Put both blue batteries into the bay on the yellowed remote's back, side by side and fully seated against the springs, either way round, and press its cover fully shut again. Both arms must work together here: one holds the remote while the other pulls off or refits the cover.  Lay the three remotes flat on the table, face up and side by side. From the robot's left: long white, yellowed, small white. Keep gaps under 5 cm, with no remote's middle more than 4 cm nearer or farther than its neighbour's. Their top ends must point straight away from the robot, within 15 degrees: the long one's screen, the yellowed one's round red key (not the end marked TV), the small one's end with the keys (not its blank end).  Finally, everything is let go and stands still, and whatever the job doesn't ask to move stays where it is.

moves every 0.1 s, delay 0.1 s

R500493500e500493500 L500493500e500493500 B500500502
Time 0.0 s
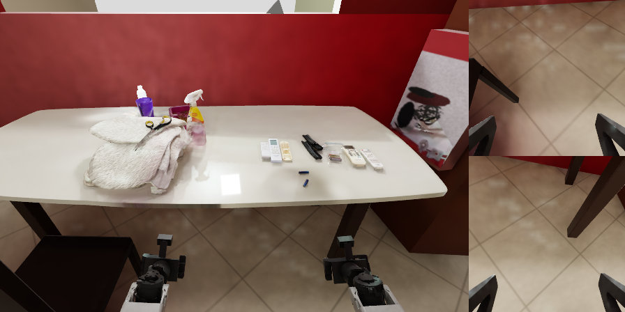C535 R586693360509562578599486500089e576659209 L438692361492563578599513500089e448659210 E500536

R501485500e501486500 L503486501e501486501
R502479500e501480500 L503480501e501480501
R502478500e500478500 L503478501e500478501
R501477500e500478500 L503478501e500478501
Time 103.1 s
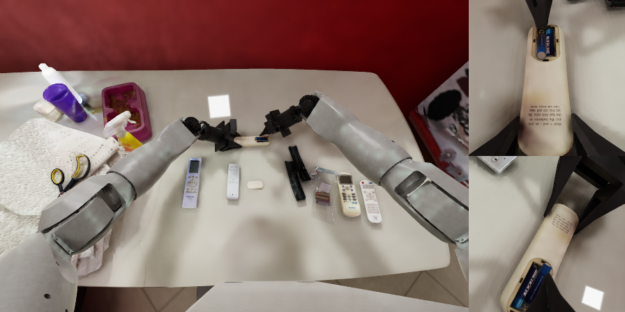C565 R520691363433573490449465579000e600621274 L502701361582557507506505400044e419624266 E500564

R500496501512487496500
R498496501512487496500
R496497501512486496500
R495497501512486496500
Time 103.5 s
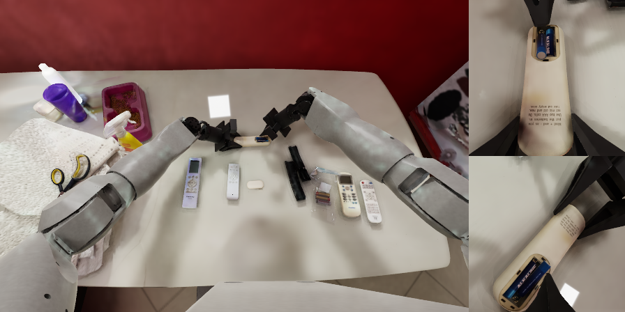C565 R520691363439579491433456560000e601619275 L502701361582557507506505400044e419624266 E500564

R495497501512487496500
R494496500512487496500
R495497500511487495500
R495497500511487495500
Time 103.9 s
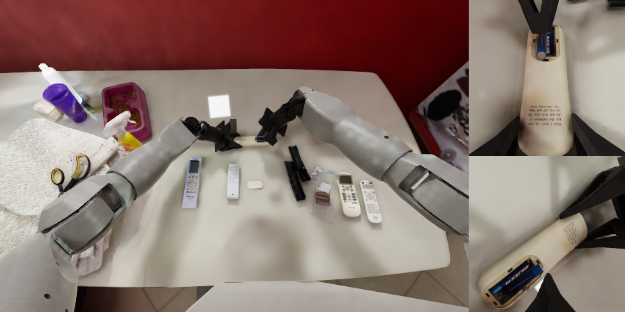C565 R517691363445583493422452540000e602618277 L502701361582557507506505400044e419624266 E500564

R494496501512487496500
R494497501512486496500e508486510
R496498500512486496500e510483512
R499498503508493497500
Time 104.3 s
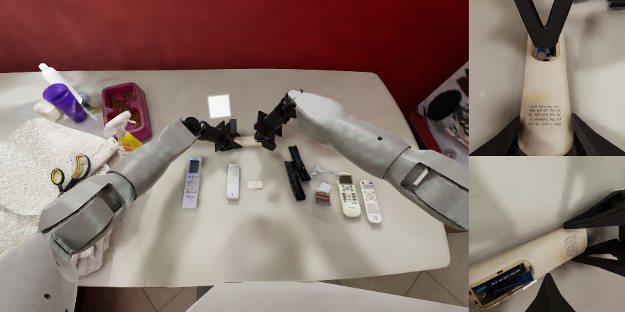C565 R514692361452588497413453512000e603615279 L502701361582557507506505400044e419624266 E500564

R499498505
R498503501
R498506499e500492507
R498507499e501490509
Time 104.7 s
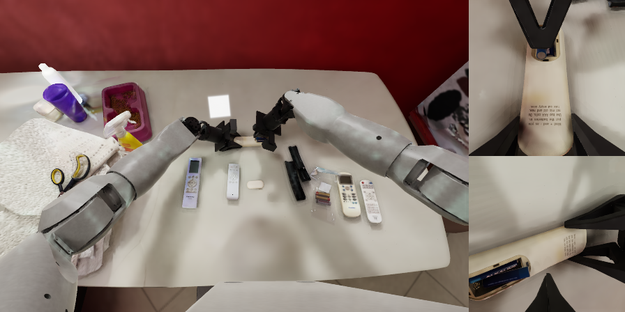C565 R514691363453588500412453506000e604613280 L502701361582557507506505400044e419624266 E500564

R500504502
R500500508
R500499505
Re500496503
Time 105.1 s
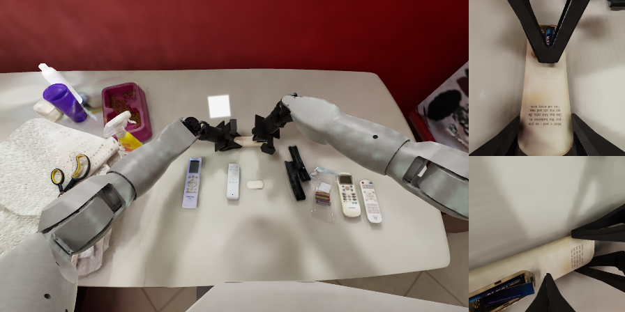C565 R513695362454589500412454506000e604611282 L502701361582557507506505400044e419624266 E500564

Re500496503
R499498502
R500498502
R500498501
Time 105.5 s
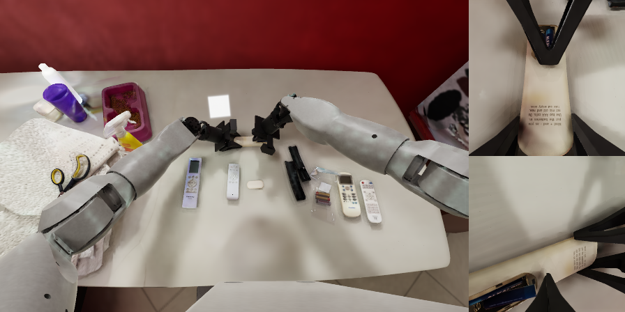C565 R513696361454589500411454506000e604610283 L502701361582557507506505400044e419624266 E500564

hold
hold
hold
R501501501499499500500
R501501503
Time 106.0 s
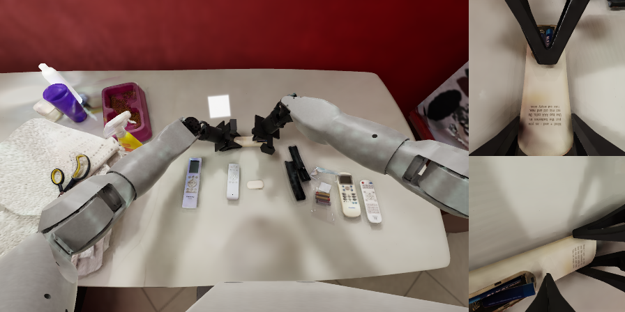C565 R513695362454589500412454506000e604610283 L502701361582557507506505400044e419624266 E500564

R507500504
R510499502e507489506
R510500500e508487506
R513498504
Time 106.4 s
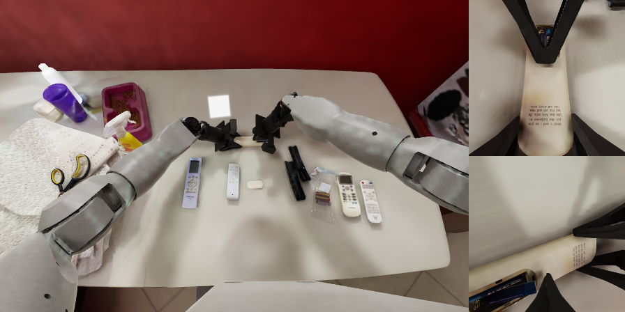C565 R514696362453588498412453506000e604609284 L502701361582557507506505400044e419624266 E500564

R510496505
R509498502
R509502499e506491504
R510505497e506490504
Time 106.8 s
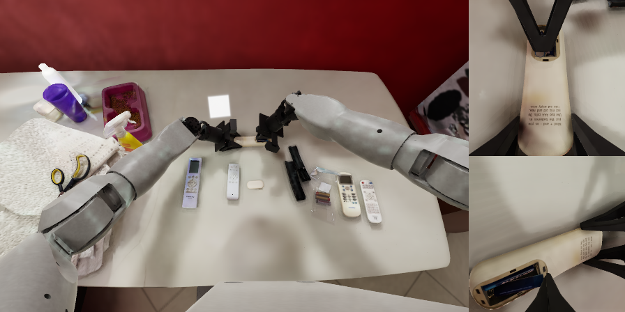C565 R516695363452588499412452506000e606606285 L502701361582557507506505400044e419624266 E500564

R511503500
R510502501
R509504499
R508505499
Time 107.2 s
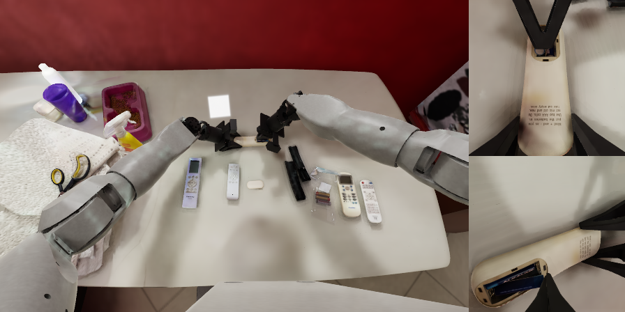C565 R517695363451587499413451506000e607604286 L502701361582557507506505400044e419624266 E500564

R508505499
R508505499
R507504499
R506503500
R506503500
R505502500
R504501501
R504501501
R503501500
R503501500
R503500501
R503500501
R502500501
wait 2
R499501501
R497503502
R497504501
R497504502
R498502502e498494506
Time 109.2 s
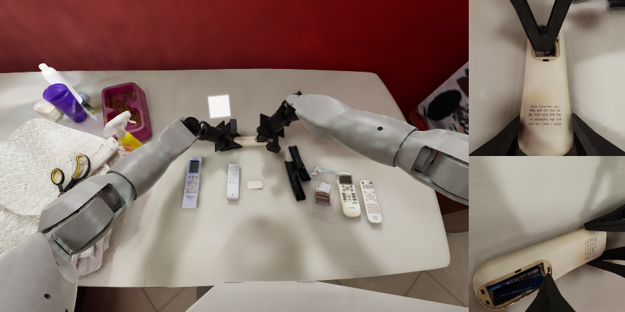C565 R517696363452588499412453505000e606604287 L502701361582557508506505400044e419624266 E500564

R498501501e499493505
R493494502
R486490503
R487486501
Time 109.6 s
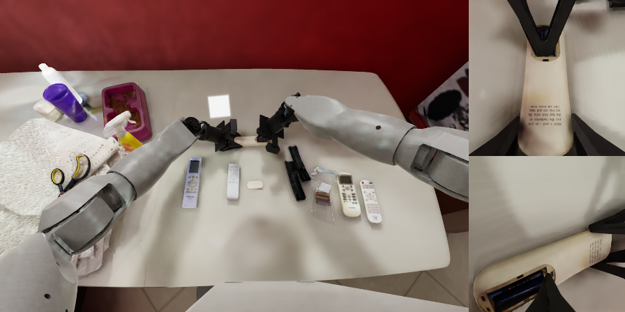C565 R518698363454589499411454506000e606603288 L502701361582557508506505400044e419624266 E500564

R486481499499500503500
R491484497499500505500
R492489495500499507500
R486496494500499507500
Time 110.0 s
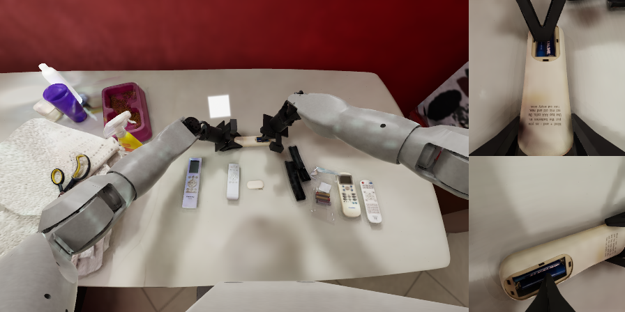C565 R523697364459591500409459507000e608602288 L502701361582557508506505400044e419624266 E500564

R479500495499499506500
R474497495498499506500e491499505
R471497494499499507500
R472499495500499507500
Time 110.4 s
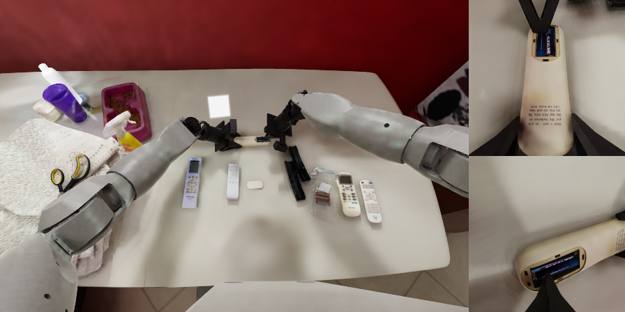C565 R526697365459591500409459506000e609601288 L502701361582557508506505400044e419624266 E500564

R472502494499499506500
R473505493499499506500
R472502495500500506500
R471499496500500505500
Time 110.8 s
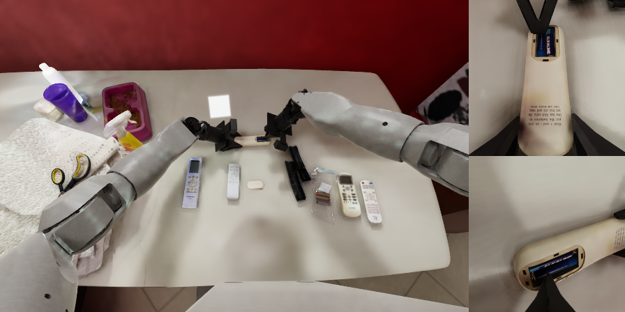C565 R525697366457590499410458505000e608601288 L502701362582557508507505400044e419624266 E500564

R472499496500501505500
R474500495500501505500
R475500494500500505500
R475500494500500505500
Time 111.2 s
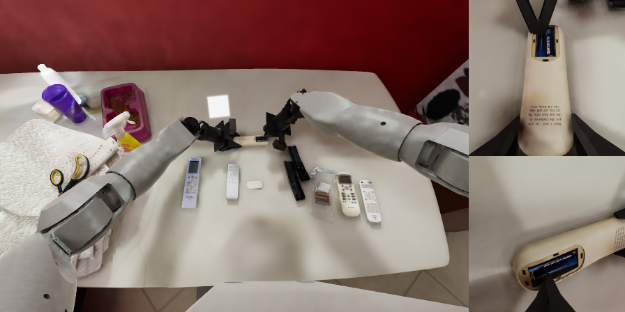C565 R524697366457590498410457505000e607601289 L501701362582557508507504400044e419624266 E500564

R475500495500500505500
R475500495500500505500 L501501499
R475500495500501505500
R475500494501501505500
R475499494501501505500
R475500495500501505500 L501501498
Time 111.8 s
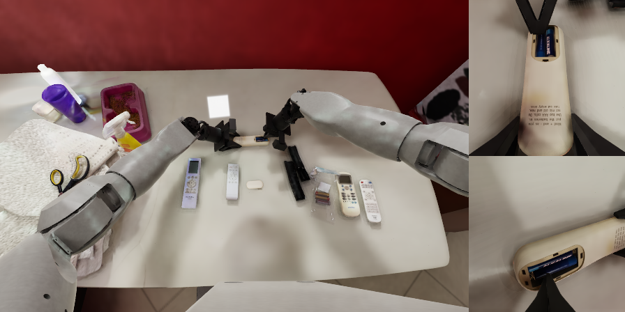C565 R524697366458591499410458505000e607601289 L501701362582557508507504400044e419624266 E500564

R475500494500500505500
R476499494500500506500
R476500494500500506500
R500500500500500500500 B500500500
hold
